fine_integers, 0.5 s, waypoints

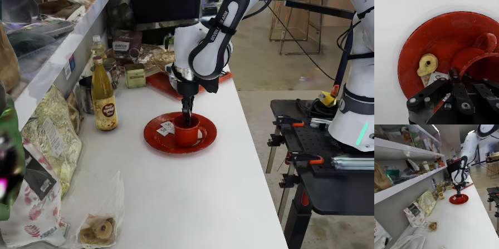R 523 -107 58, 0 0 -100, 11 99 0, 8. Camera 527 891 701, 0 -84 -55, -100 0 0
52323,-10695,5820,-1729,-31357,-66,779

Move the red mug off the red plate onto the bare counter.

51646,-8005,11905,-1726,-31322,-63,2
